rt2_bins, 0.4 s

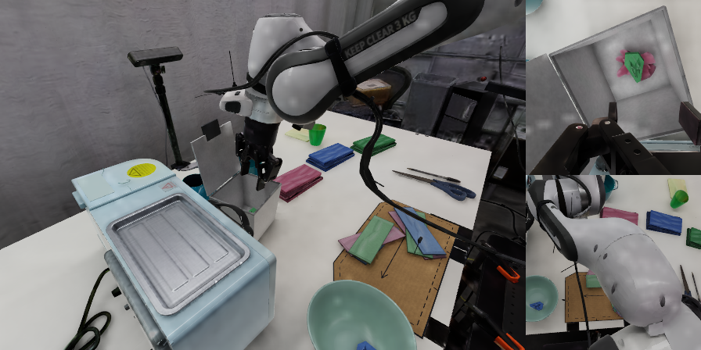R 706 204 171, 16 6 -99, -97 19 -14, 61. Camera 347 580 523, 55 -63 -55, -76 -65 0

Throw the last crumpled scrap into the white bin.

0 39 156 136 129 146 137 79
